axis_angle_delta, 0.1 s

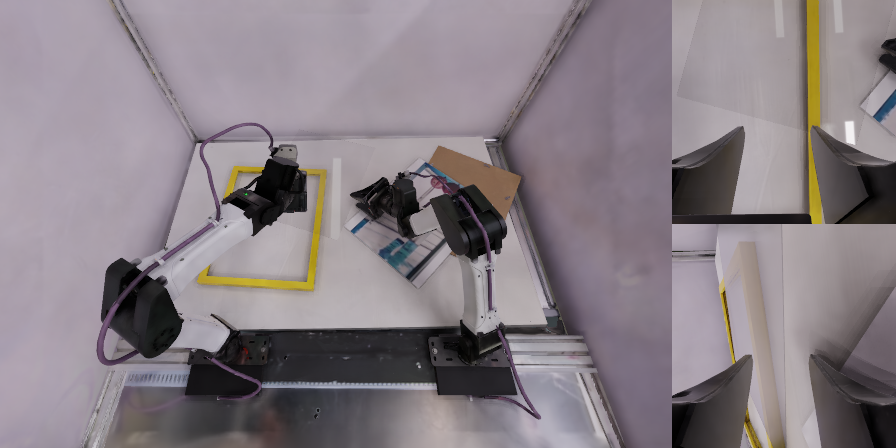R 462 -36 32, 70 61 -38, -15 -39 -91, 47. L 359 152 187, 77 -5 -64, -6 -100 0, 56. Camera -120 10 856, 51 3 -86, 1 -100 -3

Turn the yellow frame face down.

right position: 1.7 2.0 -0.4; rotation: 0.37 -0.02 0.93 1.6; gripper: 4.6
left position: 0.0 0.0 0.0
